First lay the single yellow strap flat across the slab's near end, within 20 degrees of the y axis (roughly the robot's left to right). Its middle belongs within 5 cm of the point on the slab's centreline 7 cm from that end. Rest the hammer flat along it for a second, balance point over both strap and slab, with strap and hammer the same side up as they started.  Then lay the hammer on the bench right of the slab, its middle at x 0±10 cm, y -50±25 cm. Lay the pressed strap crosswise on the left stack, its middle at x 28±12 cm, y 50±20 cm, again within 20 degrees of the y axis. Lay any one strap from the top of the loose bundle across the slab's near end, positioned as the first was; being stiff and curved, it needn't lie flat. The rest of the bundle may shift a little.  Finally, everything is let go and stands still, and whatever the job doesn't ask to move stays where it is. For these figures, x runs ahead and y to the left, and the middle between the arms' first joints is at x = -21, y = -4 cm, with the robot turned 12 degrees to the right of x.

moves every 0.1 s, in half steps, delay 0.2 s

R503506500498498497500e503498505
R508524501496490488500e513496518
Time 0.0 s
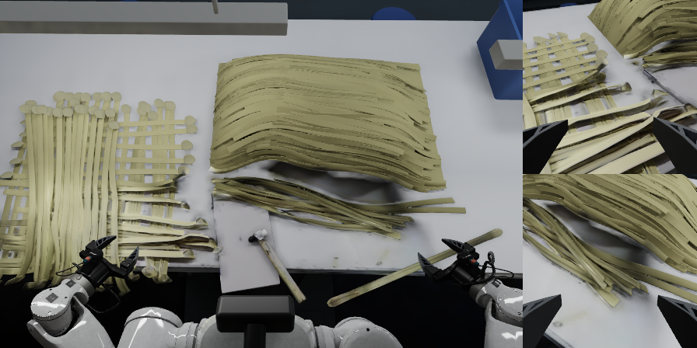C566 R630754299465559573590497545089e608686195 L398751307534557575591501458090e429736204

R518548504491478474500e525492536
R523570505487468465500e535488556
R526582506484458457500e541484571
R527590500479446453500e541484586
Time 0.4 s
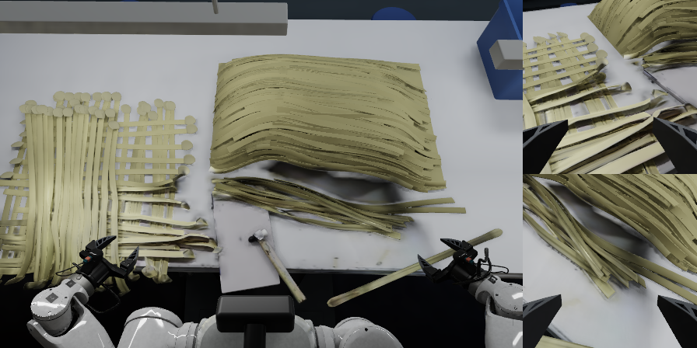C566 R633762300466568565581485557089e612684202 L398751307534557575591501458090e429736204

R528590498478436455500e539486600
R529586496478428455500e532488607
R529580489475424459500e524490610
R528568485473424465500e516494609
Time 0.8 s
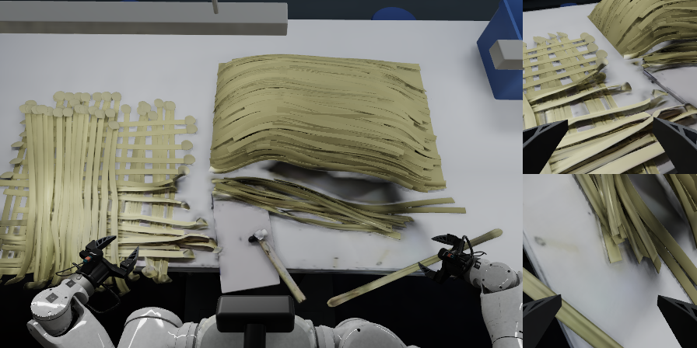C566 R639780300469586540540474588089e618682219 L398751307534557575591501458090e429736204

R530556484471428469500e507498603
R530542484473434475500e501500590
R525528490477444482500e494504575
R521516492481460487500e493502556
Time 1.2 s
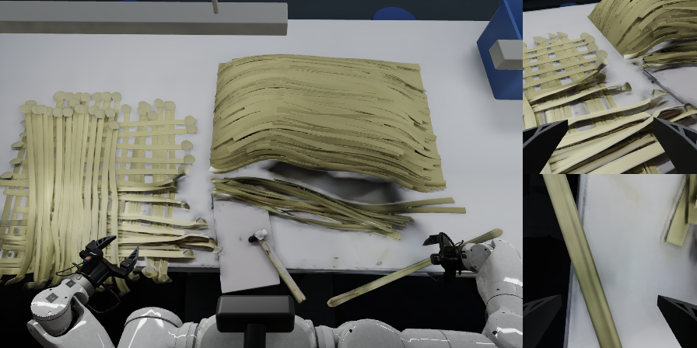C566 R645791296477597507485489598089e621681238 L398751307534557575591501458090e429736204

R514506495487476492500e496500535
R506502498495490496500e498500514
hold
hold
